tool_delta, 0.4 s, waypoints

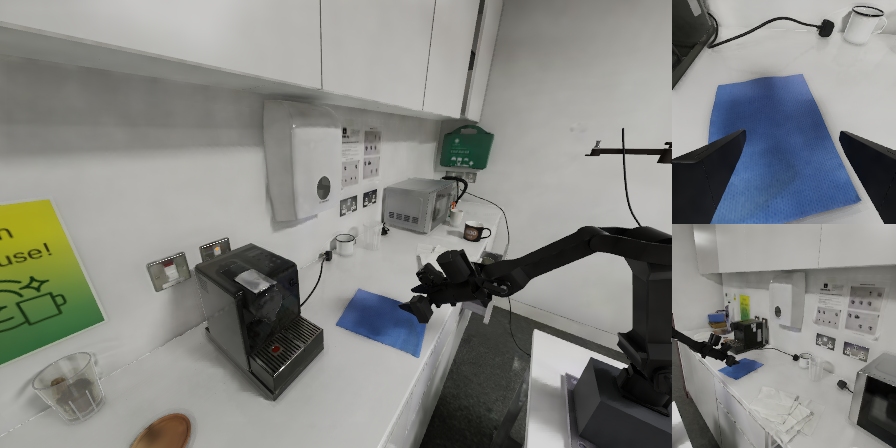R 218 456 570, -63 57 53, 63 -2 78, 86. Camera 546, 0 36 93, 100 0 0

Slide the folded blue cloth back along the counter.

R453461535500504500500
